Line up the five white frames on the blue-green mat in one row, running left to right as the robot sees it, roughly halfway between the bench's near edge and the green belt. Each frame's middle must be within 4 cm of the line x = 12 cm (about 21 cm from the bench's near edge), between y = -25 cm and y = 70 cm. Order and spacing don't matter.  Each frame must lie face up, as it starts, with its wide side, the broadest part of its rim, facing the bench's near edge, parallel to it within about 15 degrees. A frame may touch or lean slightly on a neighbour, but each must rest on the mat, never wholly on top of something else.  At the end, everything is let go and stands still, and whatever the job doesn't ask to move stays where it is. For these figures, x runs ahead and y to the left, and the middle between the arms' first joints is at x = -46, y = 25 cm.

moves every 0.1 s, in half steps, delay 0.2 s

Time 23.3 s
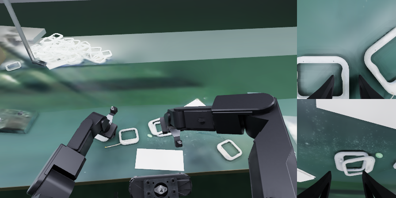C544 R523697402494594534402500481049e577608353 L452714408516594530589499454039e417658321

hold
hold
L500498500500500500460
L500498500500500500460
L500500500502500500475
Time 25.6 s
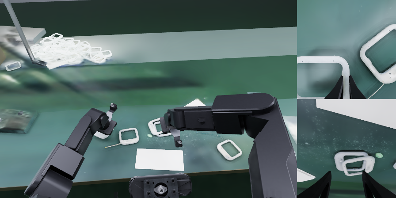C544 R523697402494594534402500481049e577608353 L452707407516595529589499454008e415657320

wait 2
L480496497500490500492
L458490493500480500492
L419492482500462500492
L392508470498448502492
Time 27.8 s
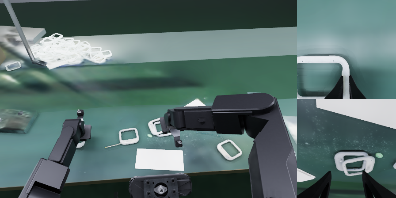C544 R523697402494594534402500481049e577608353 L421713402498594533600500506008e407662309

hold
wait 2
R512508495498508500500 L500500500500500500514
R527514492496514500500 L500498500500500500509
R550516479490524501500 L500480500500500500527
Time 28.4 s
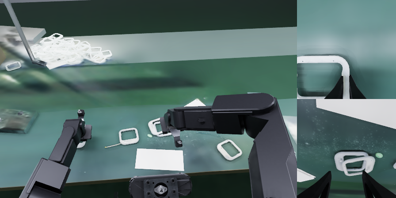C544 R523697402494594534402501482049e578608353 L421713402498594533600500506009e407663309

R564514472488532503500 L500464500500500500519
R573514465488536503500 L522440508506508500512
R573514461486538503500 L543422515510518501500
R571512461486538505496 L581428520516534499500
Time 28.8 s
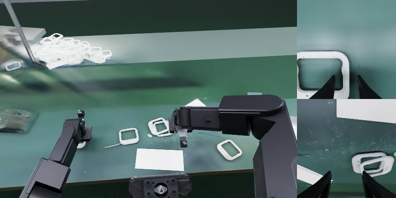C544 R535697400502595531400502500049e583608351 L422712400499595530600499506035e408662309

R571510463487538507500 L609436524518546499500
R575510463487538507500 L633458519518552499500
R577510463487538507500 L653472519516554495500
R575508465489538507500 L659482515515556493500e535488541
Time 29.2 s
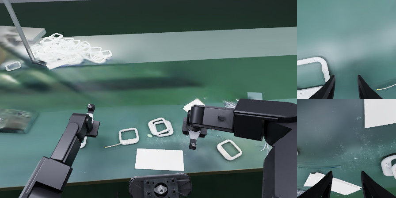C544 R551698394508597522404501527045e595611346 L436703403506593536599500484036e409662311

R575510465489540507500 L651482517515556493500e537482545
R575510465489540509500 L637484516512554495500
R576510467489540509500 L635494516509550493500
R580510470489540509495 L635500514507550490500
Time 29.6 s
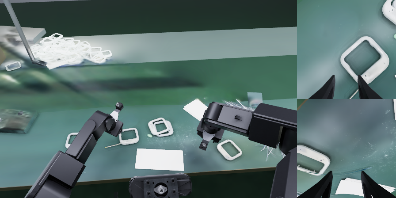C544 R566698388509599513415501552045e606614339 L466701405525588540585500447036e416661317

R584510472491542509495e549506455 L633500513507548490500
R586522470491544509500e545508455 L627506515505548492500
R592532472492542505500 L625514515504548494500
R580548472491540507500 L601524515502538496500
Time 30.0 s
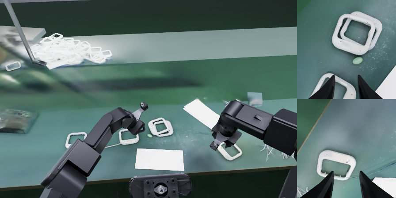C544 R581698382505600505431500573040e616616331 L494700407546582533559499419036e428655328

R570556473493534508500 L579532514498530498500
R545546481496522506500 L531536510498516504500
R527536488496514502500 L501528512495502508500
R506520494498506502500e498502502 L485514507
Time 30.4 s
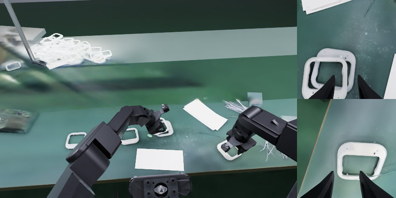C544 R595706378501600501449500586040e622619324 L517703409560577521534499406036e446644339

R498514494e498498504 L479510509
R503510492 L491494507
L493494508
L494492506
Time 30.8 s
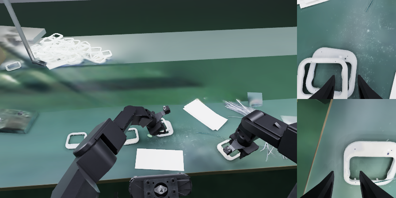C544 R597709376501600499453501588040e623620323 L517707409559579519534498406036e451641341

L494492506
L498492506
L500492504
L498496504
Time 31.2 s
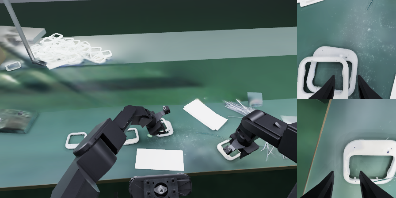C544 R597709376501600500453501588040e623620323 L516707409558579519534498406036e451641341

hold
hold
R498512498 L498512496500502500500
R498522496500502500500 L499524492
R501528490 L490534493
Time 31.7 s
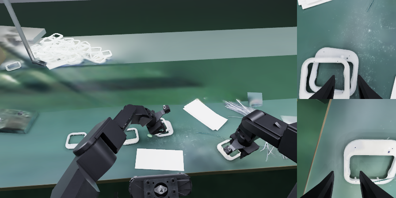C544 R597709376501600500453500588040e623620323 L517706410559579520533499406036e451640341

R497532488 L494536494
R495528490 L501532492
R492522493 L503524492
R492518493 L500512498
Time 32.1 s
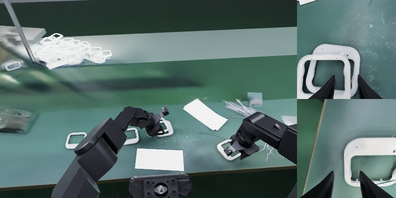C544 R598712377501600501455500589040e622621323 L515710409559578520533500406036e452640341

R493516491 L498508498
R493514491 L500504500
R495514492
R495514492
